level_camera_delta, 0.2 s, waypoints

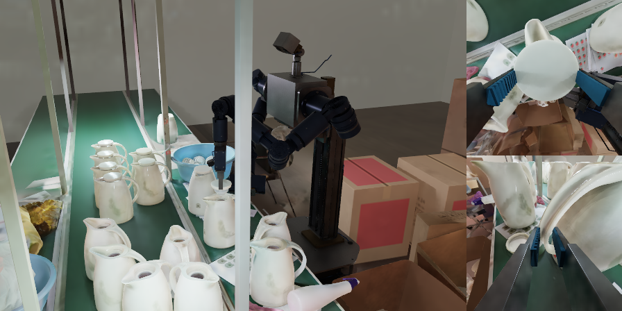R 51 790 1551, -10 40 -91, -99 0 11, 17. L -49 663 1507, 1 100 0, 0 0 100, 77. Camera 926, 0 34 94, 100 0 0

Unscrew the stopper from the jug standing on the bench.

R500500500500500500492 L500494500500500500459
